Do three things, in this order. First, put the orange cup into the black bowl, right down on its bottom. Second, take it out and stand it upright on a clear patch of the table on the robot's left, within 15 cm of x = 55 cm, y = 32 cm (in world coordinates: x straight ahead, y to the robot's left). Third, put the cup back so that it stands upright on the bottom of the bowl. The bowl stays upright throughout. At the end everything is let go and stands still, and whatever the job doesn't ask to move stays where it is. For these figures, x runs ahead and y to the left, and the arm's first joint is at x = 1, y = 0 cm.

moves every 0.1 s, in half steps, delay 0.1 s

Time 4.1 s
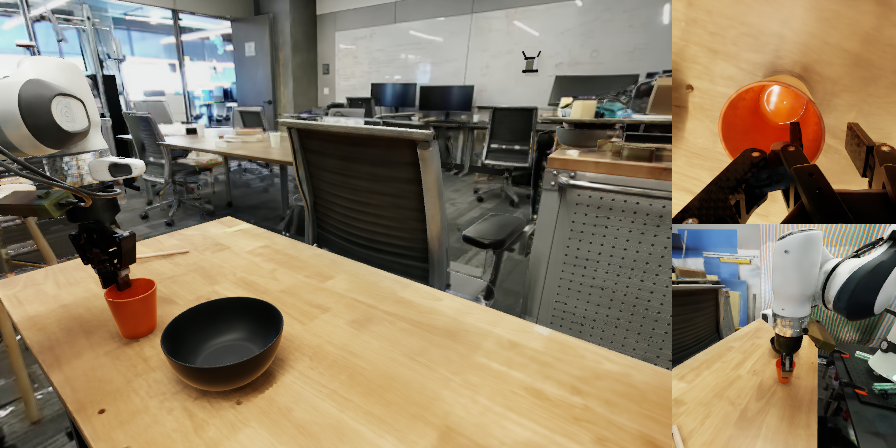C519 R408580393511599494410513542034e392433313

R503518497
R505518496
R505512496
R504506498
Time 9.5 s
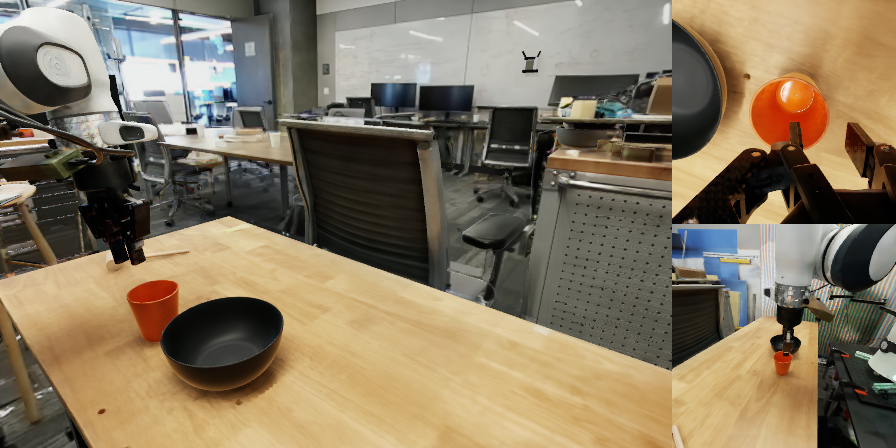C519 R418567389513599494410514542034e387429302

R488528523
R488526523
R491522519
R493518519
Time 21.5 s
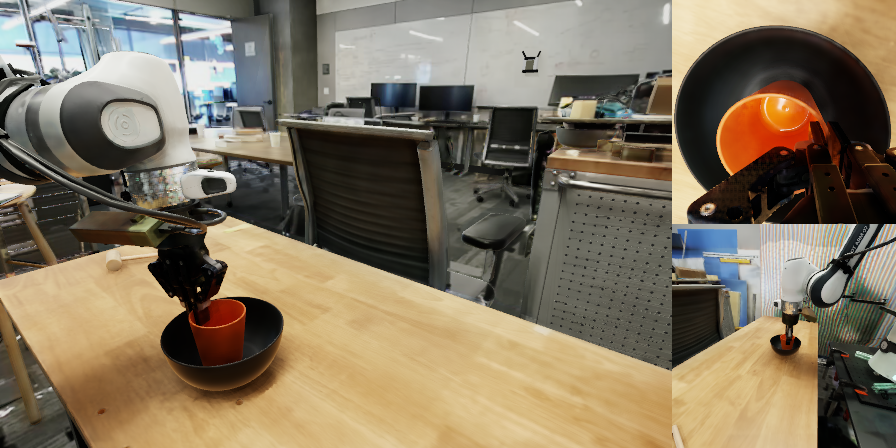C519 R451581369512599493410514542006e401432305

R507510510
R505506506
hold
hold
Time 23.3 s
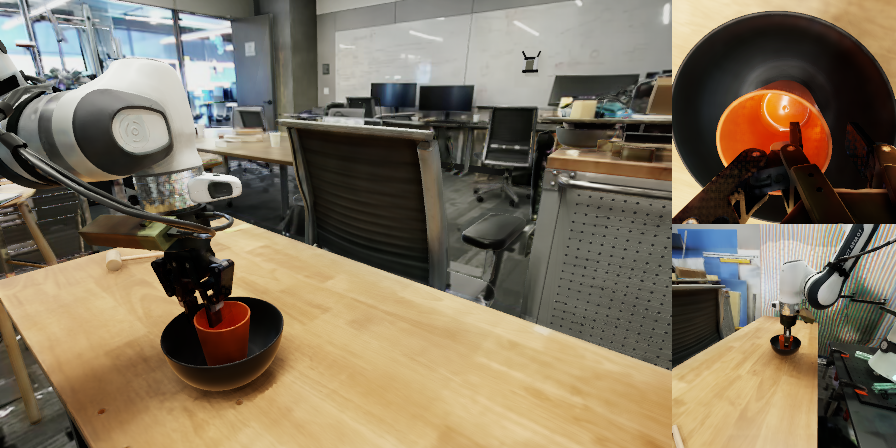C519 R452582370512599494410513542034e403433307

hold
hold
hold
hold
hold
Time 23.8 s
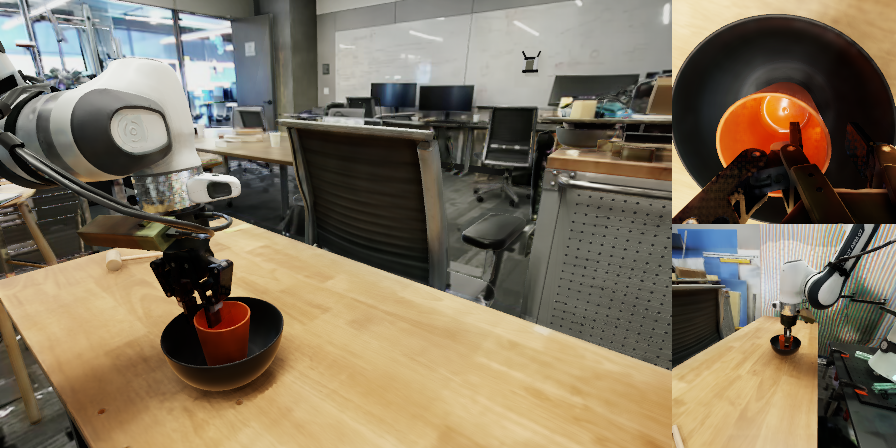C519 R452582370512599494410513542034e402433306

hold
hold
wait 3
R501500502500500500466
R501500502500500500466
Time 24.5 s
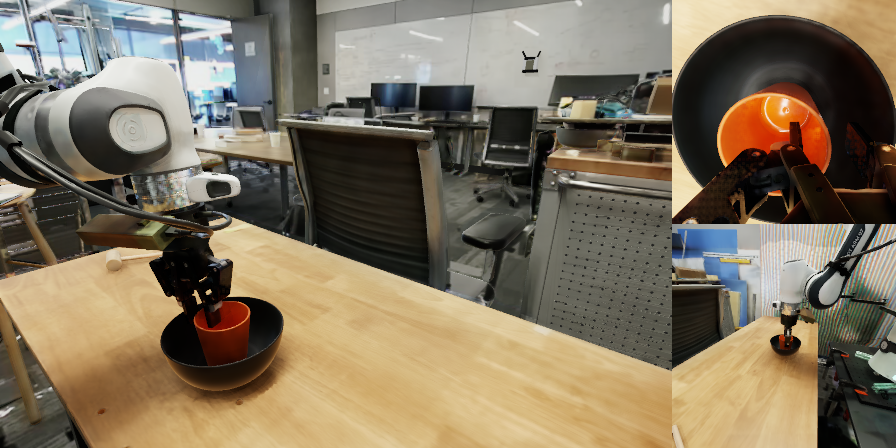C519 R452582370512599494410513542031e402433306

R501500502500500500469
R501500502500500500479
R501500502500500500489
R501500502500500500494
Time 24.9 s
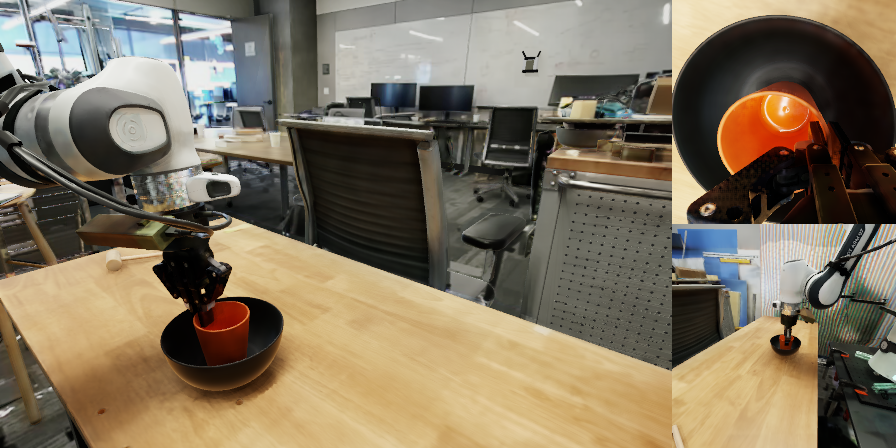C519 R452582370512599494410513542006e402433306

R501500502500500500494
R501500502500500500494
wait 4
R499458503
R499414503
R484376518
R467354533
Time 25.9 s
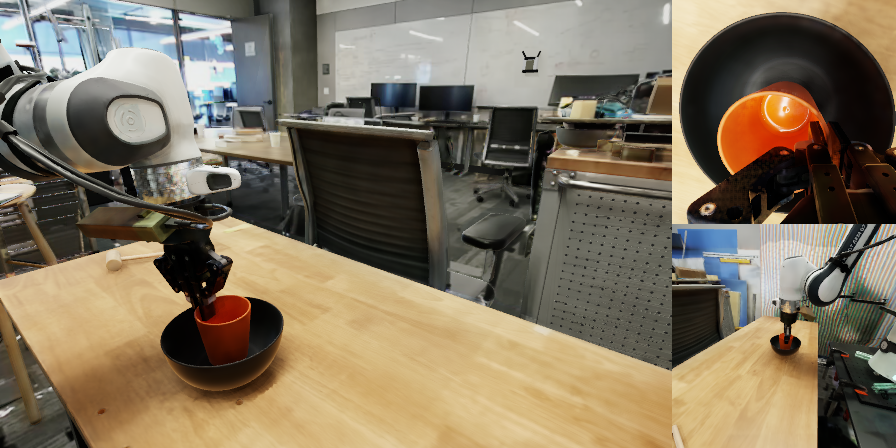C519 R453577371512599494411514543006e400432304

R446378551
R433414559
R426448565
R445478547
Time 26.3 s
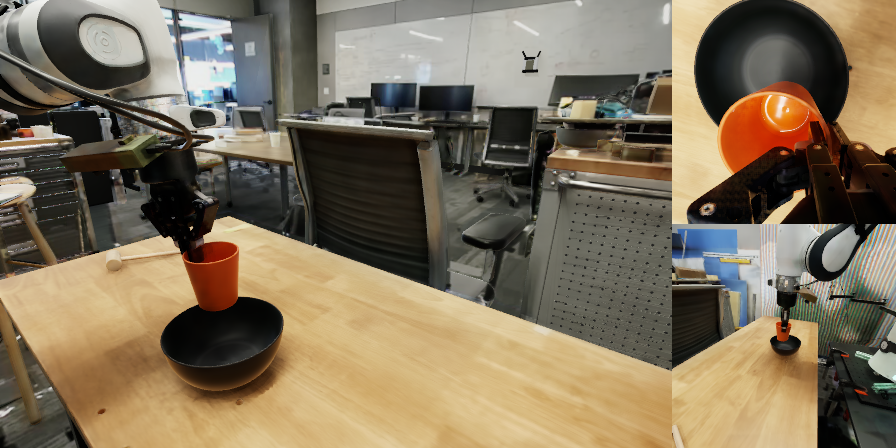C519 R448559378514599495410515542006e390428297

R446496551498502505494
R445504558498504505494
R438508570498504505494
R449510561496504506494
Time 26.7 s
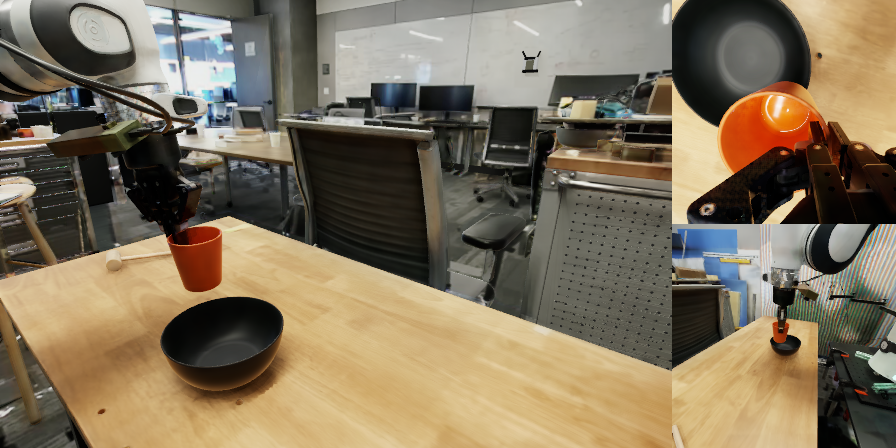C519 R440557385514599495410515541006e389428298

R447512566496502506494
R447514571496502506494
R441516578495502504494
R452514564495502504494
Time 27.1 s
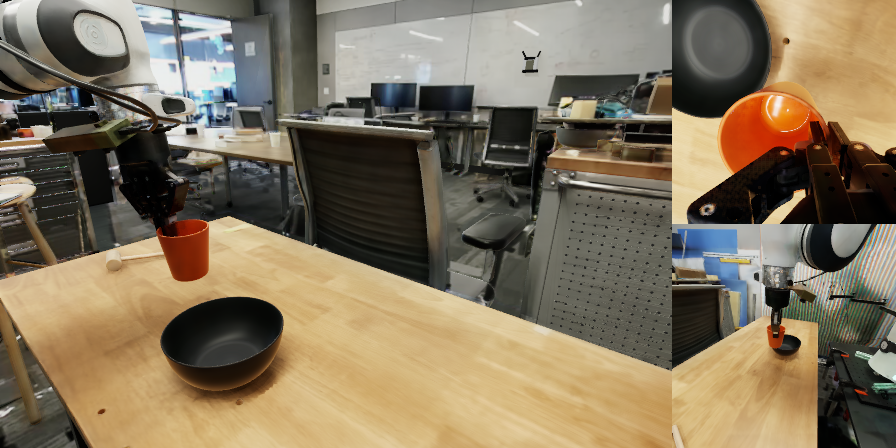C519 R431557395513599496410514542006e390429302

R450514565
R450514569
R443514577
R454514563
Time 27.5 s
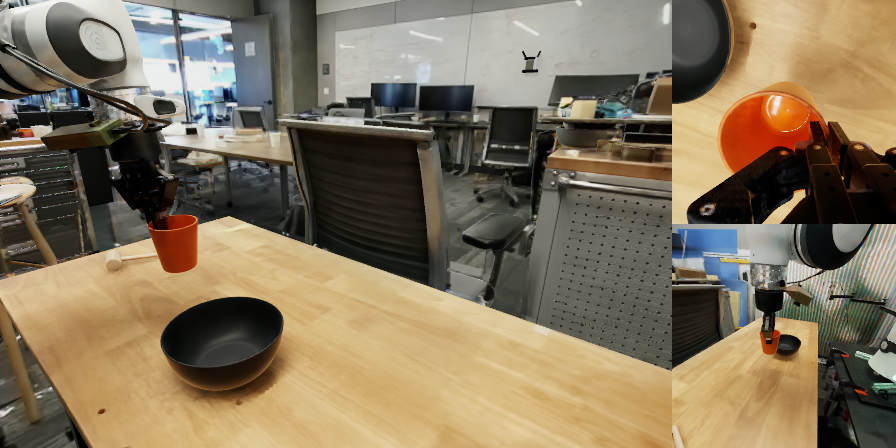C519 R423557404513599496410513542006e391431307

R451516566
R450516569
R443516577
R454514563
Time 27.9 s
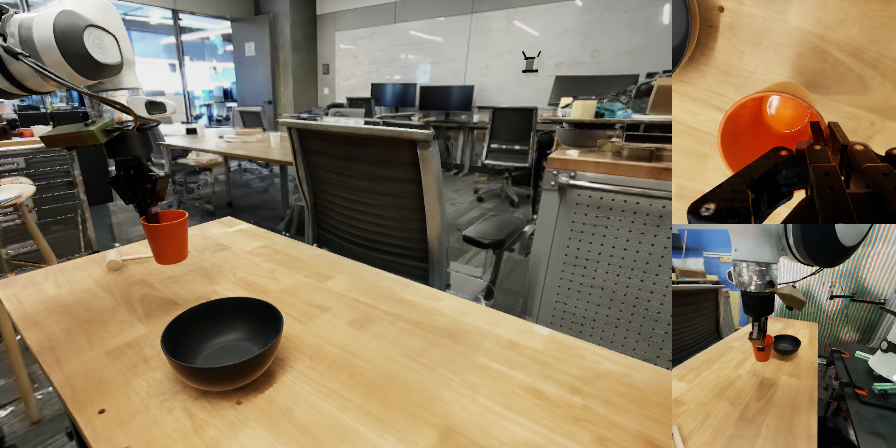C519 R416558413513599496410513542006e392433313

R450522565
R451528566
R448532570
R455530560
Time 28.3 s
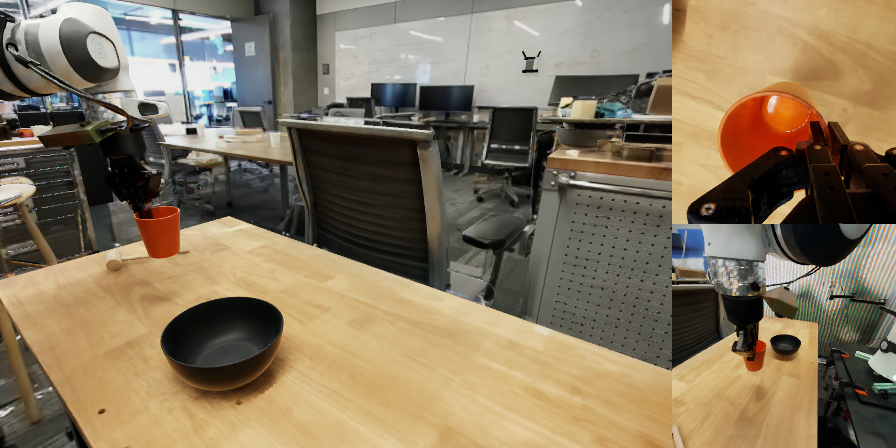C519 R410559420512599496410513542006e392436318

R465540549
R475546538
R484548527
R487546524
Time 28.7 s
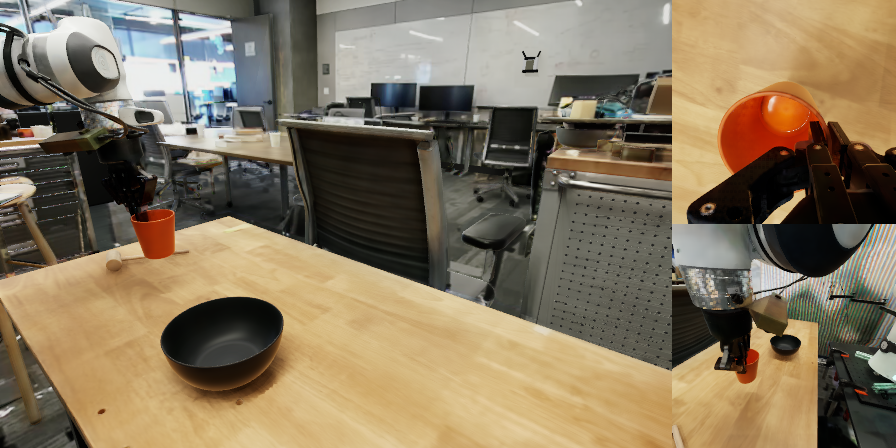C519 R405564427512599495410513542006e393441325

R488540521
R488534521
R489532518
R489530518
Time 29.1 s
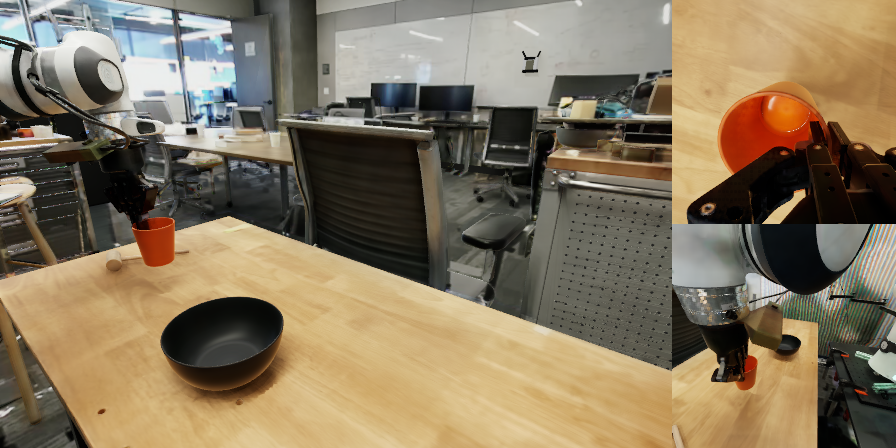C519 R403568428512599494410513542006e394443328

R490530518
R491530519
R492524517
R496520515
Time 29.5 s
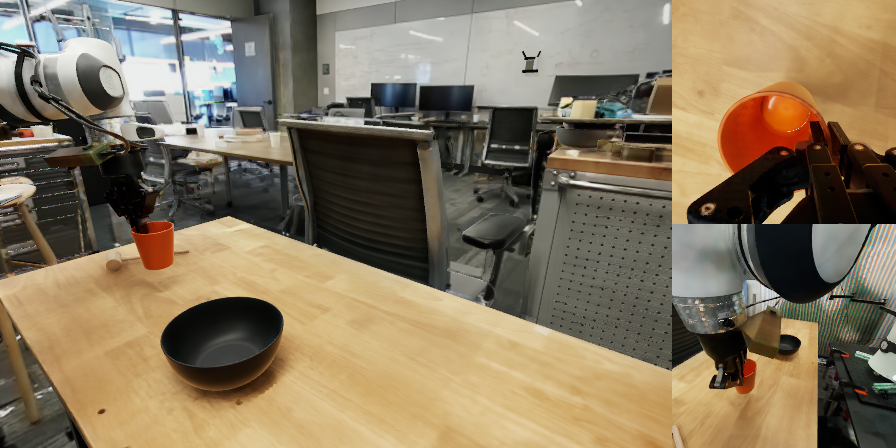C519 R402570429512599494410513542006e394444330

R497516512
R499514512
R498514510
R498514510
R497514508
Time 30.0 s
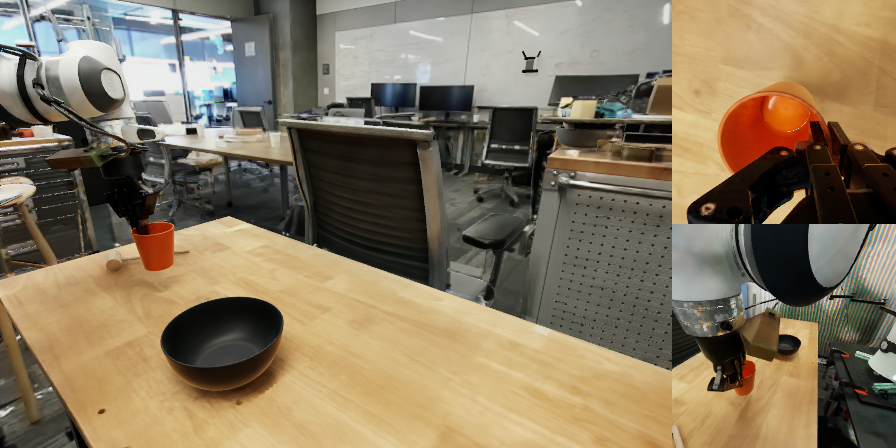C519 R402571430512599494410513542006e395445331

R499510507
R500506504
hold
hold
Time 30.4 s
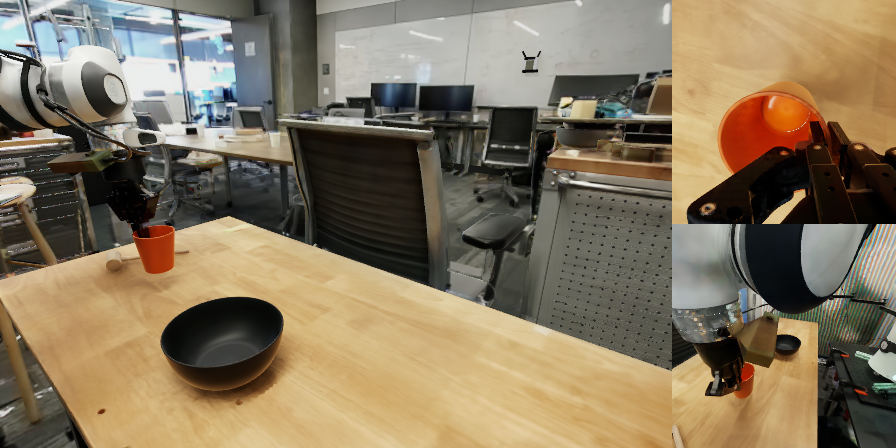C519 R402573431511599493410513542006e395446332

R501496497
R501496497
R500496496
R500496496
R500496496
R500498496
R500498496
R500498496
R500514496
R500526496
R498538496
R497544497
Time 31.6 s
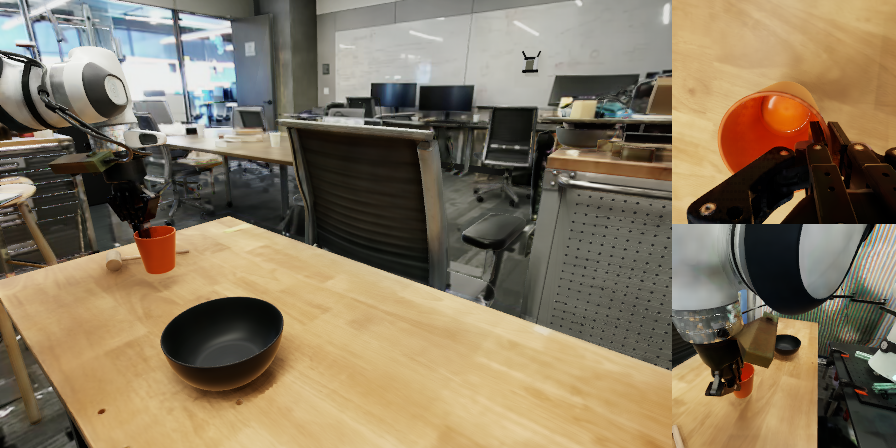C519 R402574431512599493410514542006e395447333

R497544499
R498540501
R498534501
R496530502
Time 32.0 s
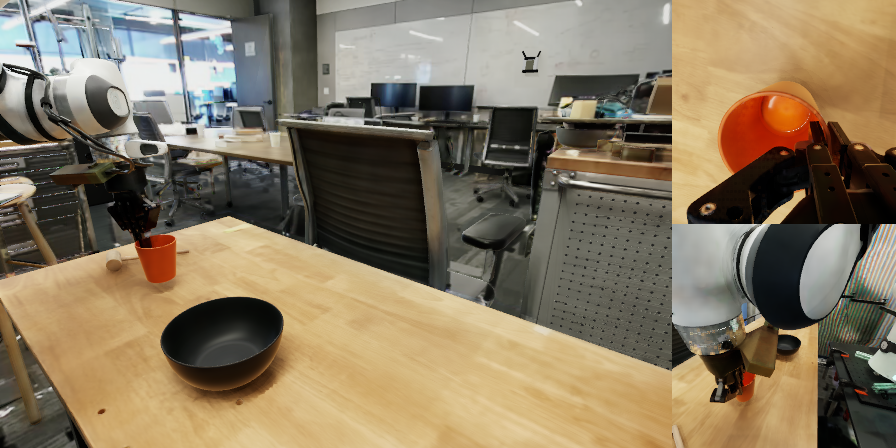C519 R402578430512599493410514542006e395449334

R496530502
R496528502
R496522502
R498518501
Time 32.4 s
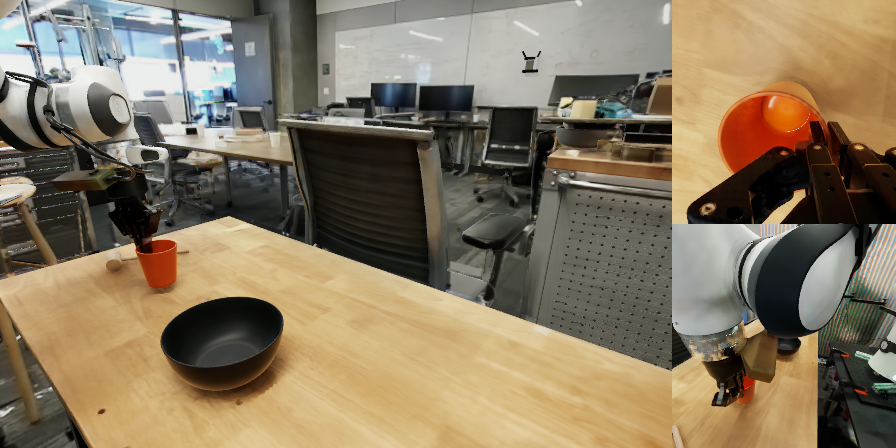C519 R402581430512599493410514542006e396450335

R499512503
R499510503
R499510503
R499510503
R498510501
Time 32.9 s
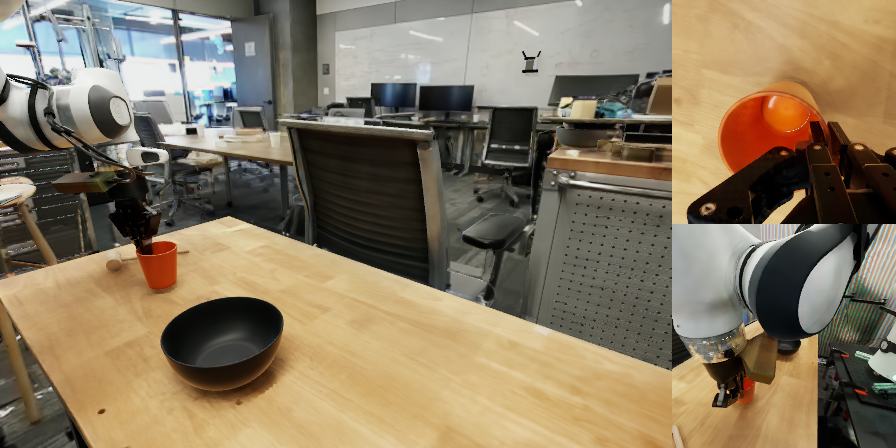C519 R402582430512599493410514542006e396450335

R498508501
R498506501
hold
hold
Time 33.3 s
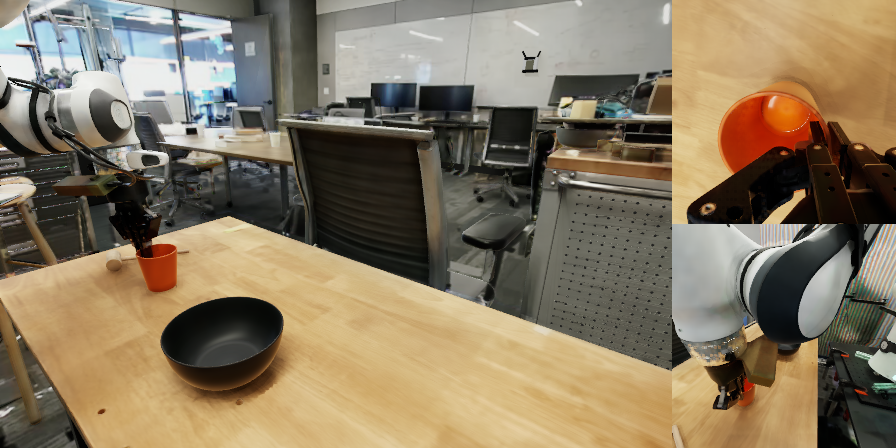C519 R402583430512599493410513542006e396451336

hold
hold
R501498502502500499528
R501498502502500499528
R500498500500500500526
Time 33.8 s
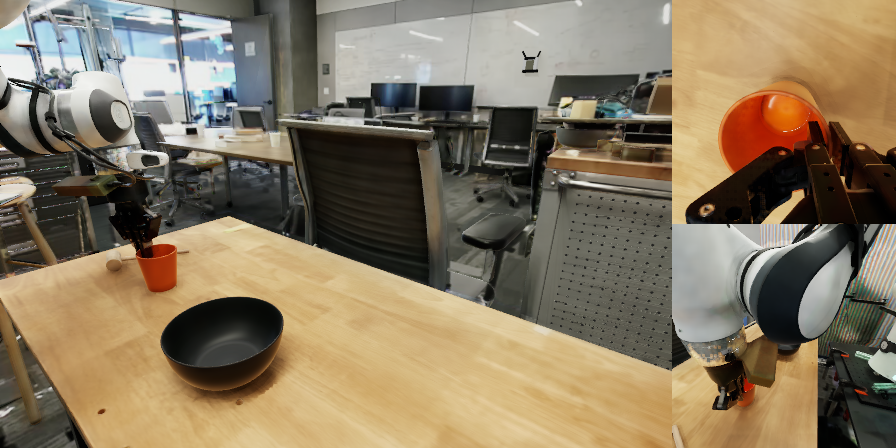C519 R402583431512599494410513542012e396451336

R499498498500500500517
R501498497500500500508
hold
hold
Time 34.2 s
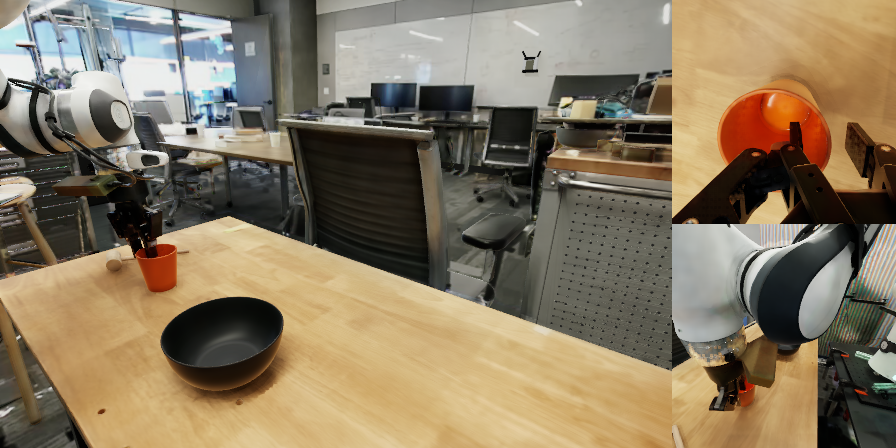C519 R402583431512599494410513542034e396451336

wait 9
R499498498500500500466
R499500498500500500466
R499500498500500500470
R499500498500500500479
